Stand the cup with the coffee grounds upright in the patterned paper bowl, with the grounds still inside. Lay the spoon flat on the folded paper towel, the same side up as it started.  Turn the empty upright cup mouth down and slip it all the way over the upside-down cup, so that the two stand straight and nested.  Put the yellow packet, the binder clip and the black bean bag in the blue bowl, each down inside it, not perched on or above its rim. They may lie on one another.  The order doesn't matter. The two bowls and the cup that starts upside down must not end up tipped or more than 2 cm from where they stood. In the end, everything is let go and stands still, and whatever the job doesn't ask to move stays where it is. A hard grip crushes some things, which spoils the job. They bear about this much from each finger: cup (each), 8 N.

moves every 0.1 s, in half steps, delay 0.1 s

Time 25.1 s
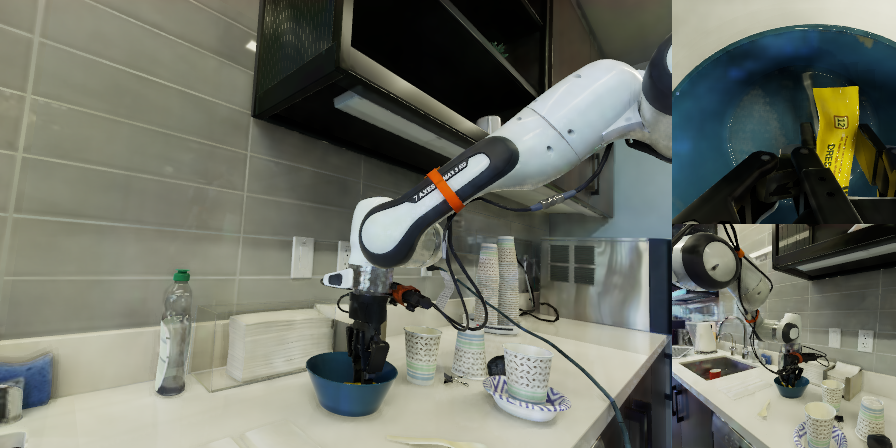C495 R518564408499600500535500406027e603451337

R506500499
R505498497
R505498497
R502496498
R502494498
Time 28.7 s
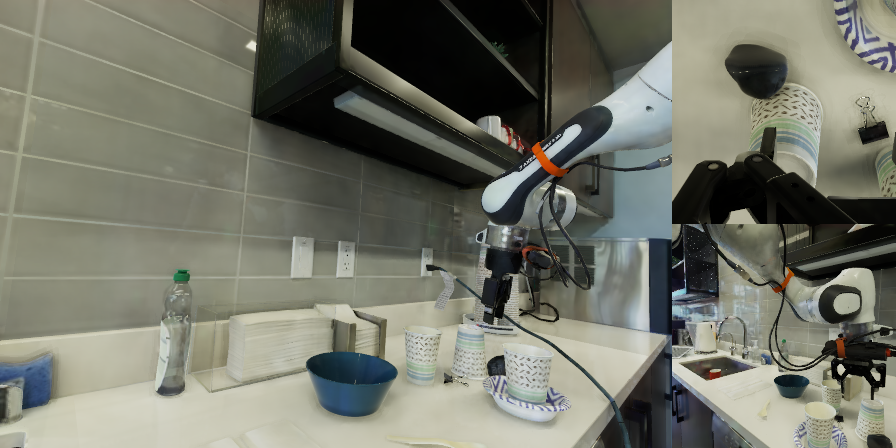C495 R599538445493599513431505427071e630435326

R546582540498530510500
R525570532499520508500
R516558529499516506500
R506544523499510506500
R503536519499508506500
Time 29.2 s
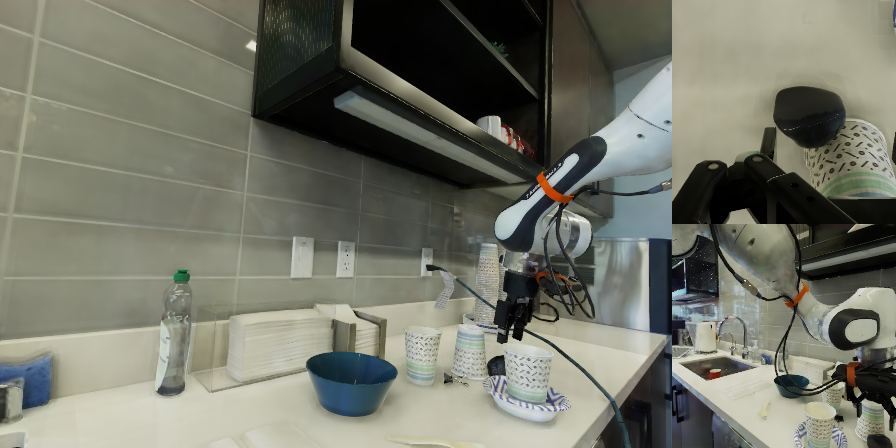C495 R610551450492599515419502441071e631438333

R500528516499506506500
R500526516499506506500
R498520514
R496516514
R492512511
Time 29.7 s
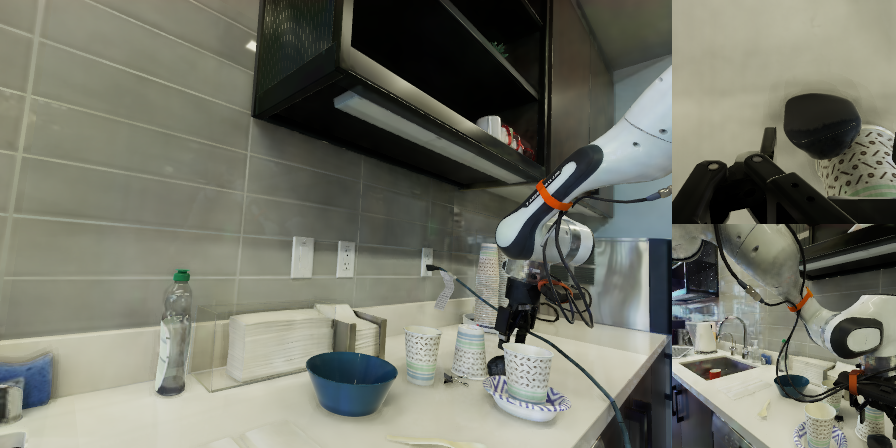C495 R611554451491599515418502443071e630439335

R492510511
R490510511
R490510511
R492510511
R494508511
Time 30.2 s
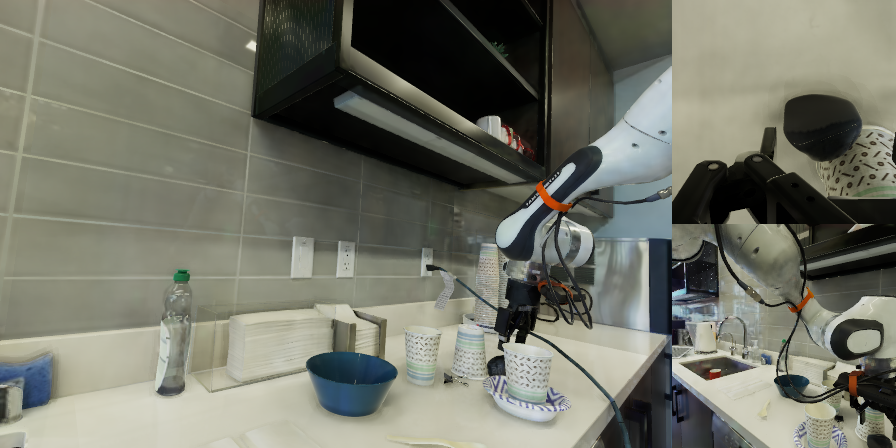C495 R611554451491598515417501444071e630439335

R494502511
R495500509
R497498506
hold
hold
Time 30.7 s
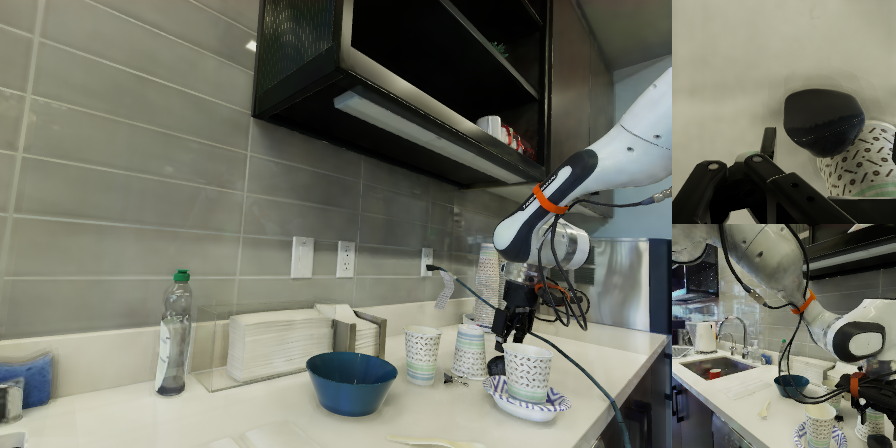C495 R610555453490598515417500444071e630440336

hold
R501498496
R501500496
R501500496
R501500496
